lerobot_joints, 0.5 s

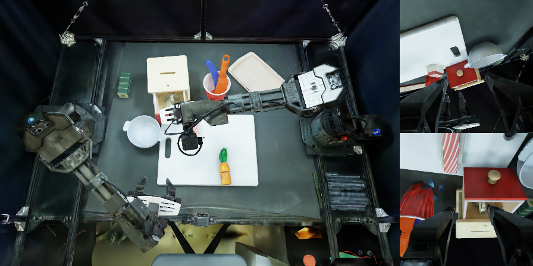R joints 6 33 -26 -24 81 -89, 25 65 134, 39 9 -92, -18 98 2, 44. L joints -47 34 -14 26 107 53, -202 144 114, 73 8 -68, 10 97 23, 55. Camera -316 14 894, 33 0 -94, 1 -100 1
{"right_j1.pos": 5.9, "right_j2.pos": 32.5, "right_j3.pos": -26.3, "right_j4.pos": -24.0, "right_j5.pos": 80.7, "right_j6.pos": -89.0, "right_grip.pos": 71, "left_j1.pos": -46.9, "left_j2.pos": 34.1, "left_j3.pos": -14.2, "left_j4.pos": 26.1, "left_j5.pos": 107.2, "left_j6.pos": 53.1, "left_grip.pos": 90}

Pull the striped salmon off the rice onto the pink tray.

{"right_j1.pos": 10.3, "right_j2.pos": 33.1, "right_j3.pos": -23.1, "right_j4.pos": -19.7, "right_j5.pos": 84.0, "right_j6.pos": -77.6, "right_grip.pos": 72, "left_j1.pos": -46.9, "left_j2.pos": 34.1, "left_j3.pos": -14.2, "left_j4.pos": 26.1, "left_j5.pos": 107.2, "left_j6.pos": 53.1, "left_grip.pos": 92}
